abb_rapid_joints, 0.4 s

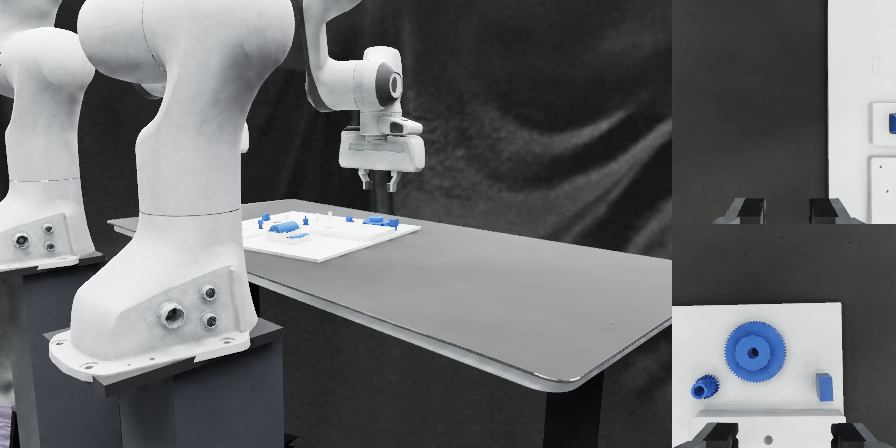R joints 17 34 5 -106 -4 140 60, 599 -7 105, 0 1 -100, 15 -99 -1, 47. L joints 10 -1 3 -155 0 154 48, 401 342 138, 0 0 -100, 17 -99 0, 22. Camera -312 -802 235, 69 70 -18, 72 -70 0
T_ROB_R: MoveAbsJ [17.3,34.1,5.1,-105.8,-3.6,140.1,60.5], vmax, fine, tool0;
T_ROB_R: g_MoveTo 47.3;
T_ROB_L: MoveAbsJ [9.7,-0.7,3.2,-154.5,0.0,153.9,48.2], vmax, fine, tool0;
T_ROB_L: g_MoveTo 21.6;

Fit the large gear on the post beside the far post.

T_ROB_R: MoveAbsJ [19.9,43.8,4.5,-93.7,-5.0,137.0,62.4], vmax, fine, tool0;
T_ROB_R: g_MoveTo 47.9;
T_ROB_L: MoveAbsJ [9.7,-0.7,3.2,-154.5,0.0,153.8,48.2], vmax, fine, tool0;
T_ROB_L: g_MoveTo 23.8;
